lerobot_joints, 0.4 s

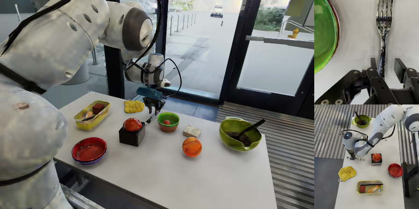R joints -5 53 9 -85 -10 139 11, 694 25 29, -3 0 -100, 6 100 0, 34. Camera -116 -325 599, 80 32 -50, 39 -92 3
{"j1.pos": -5.3, "j2.pos": 53.1, "j3.pos": 8.6, "j4.pos": -85.2, "j5.pos": -10.3, "j6.pos": 138.7, "j7.pos": 10.6, "grip.pos": 39}

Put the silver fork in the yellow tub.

{"j1.pos": -5.5, "j2.pos": 55.4, "j3.pos": 8.4, "j4.pos": -84.1, "j5.pos": -10.5, "j6.pos": 141.3, "j7.pos": 10.3, "grip.pos": 38}
